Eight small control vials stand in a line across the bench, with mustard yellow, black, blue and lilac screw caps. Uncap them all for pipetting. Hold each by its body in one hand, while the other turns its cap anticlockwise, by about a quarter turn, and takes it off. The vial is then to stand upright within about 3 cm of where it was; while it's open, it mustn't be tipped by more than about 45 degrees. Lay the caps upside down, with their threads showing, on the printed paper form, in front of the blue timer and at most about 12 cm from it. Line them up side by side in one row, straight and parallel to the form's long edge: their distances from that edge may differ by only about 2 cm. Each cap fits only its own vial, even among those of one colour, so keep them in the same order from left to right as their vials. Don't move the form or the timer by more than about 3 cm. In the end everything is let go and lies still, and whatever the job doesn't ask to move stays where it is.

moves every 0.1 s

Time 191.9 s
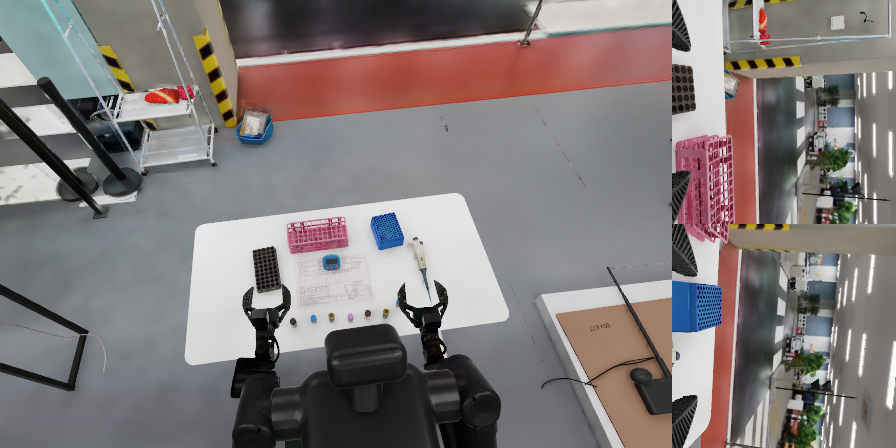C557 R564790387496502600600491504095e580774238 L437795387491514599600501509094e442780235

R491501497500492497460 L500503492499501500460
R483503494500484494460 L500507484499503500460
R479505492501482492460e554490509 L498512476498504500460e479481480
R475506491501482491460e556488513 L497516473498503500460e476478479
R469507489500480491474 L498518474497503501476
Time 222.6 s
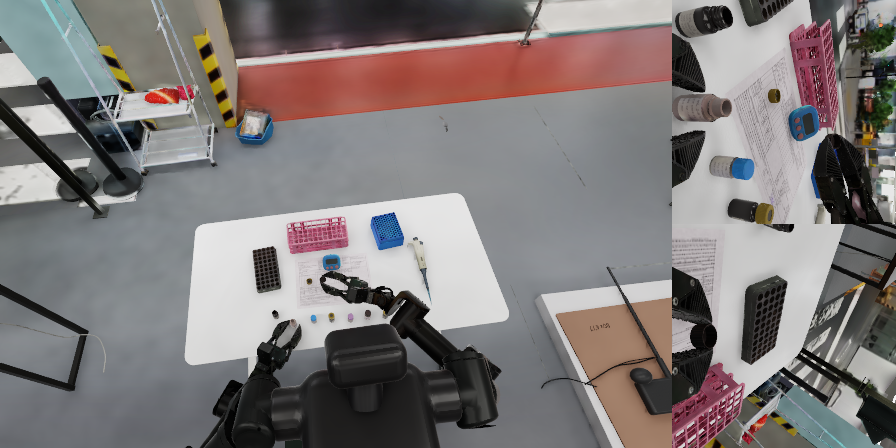C557 R480818396416530545528454584021e591786302 L457839362540530587591500459035e412767240

R490530510484512503490 L496493477499498500500
R493528511484513502490 L502490473500497500500
R494523509484513502490 L514491478500496500500
R494520507484513503490e483503503 L521495487500495500500
R496517506484513503490e486501505 L524496495500494500500
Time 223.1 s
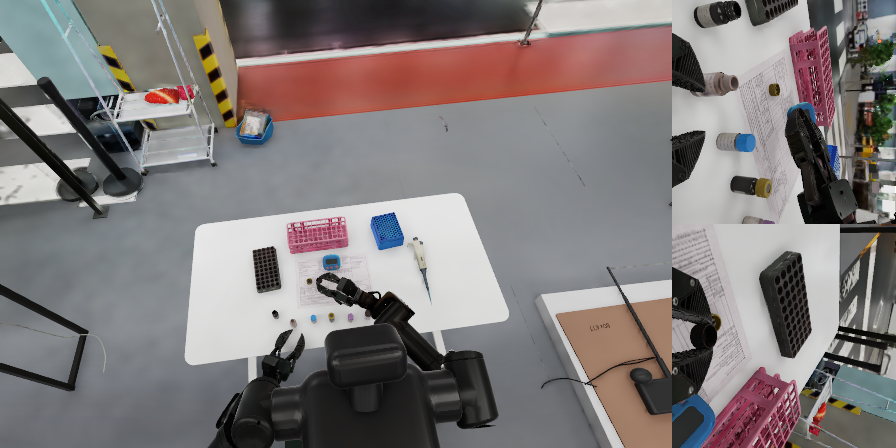C557 R477830401426541553550481584021e579789300 L461835353533531589594501465035e413763233

R495515505484512502490 L522499497499494500500
R494510504485511502490 L519498500500495499500
R496508505487511502490 L516499502500495499500
R498507505493507501490e498497511 L512500504500494500500
R497507503498502501490e508496515 L511500504500494500500e520509495
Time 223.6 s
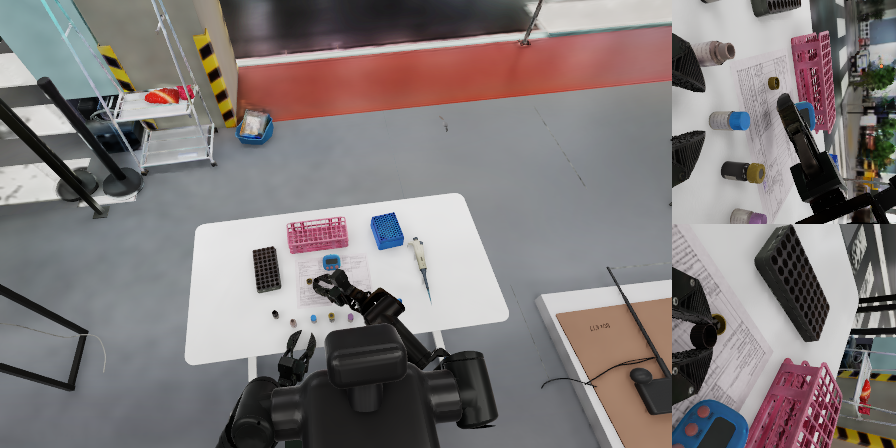C557 R474835403433549555564501577021e572789303 L469835353523531592597501475035e421767230

R501510503 L510500504500494499500
R499509501 L507500504500494499500
R499508501 L506500505500494500500
R497507502e506496512 L505501505500494500500
R497507502e508495515 L505500505500494500500
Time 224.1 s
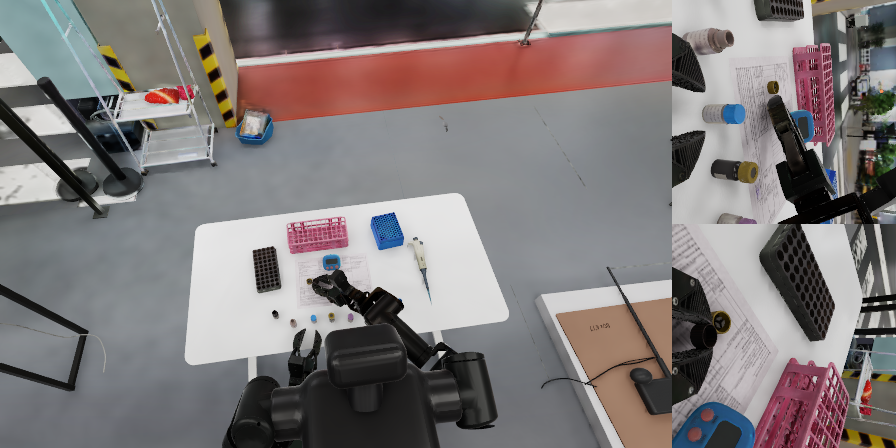C557 R473839404433549555564501577021e574788306 L472835355513531594599500486035e430771229

R500508502 L504502505500495500500
R500507500500499499514 L504502506500495500500
R501505500500500499508 L502502506500494500500
R501503500500500499505 L501501504500496500500
Re505498505
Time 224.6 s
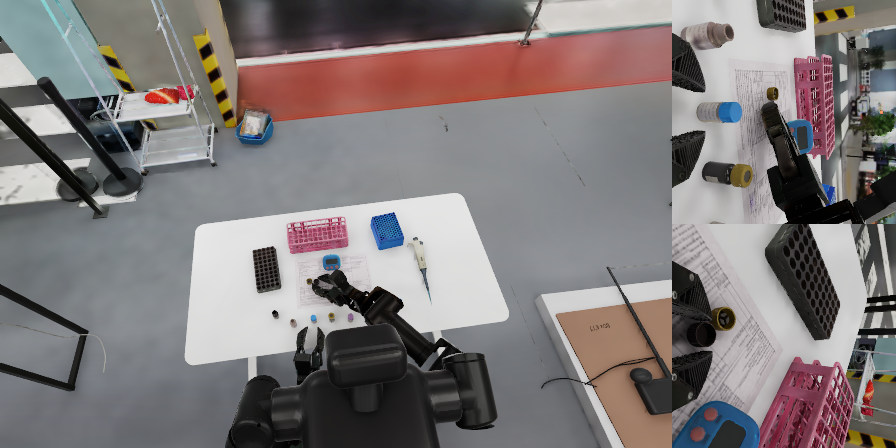C557 R473840405433550555563500577028e575787309 L474836357506531595600500494035e435774229

Re505498505
R502502500
R501502499
hold
hold
hold
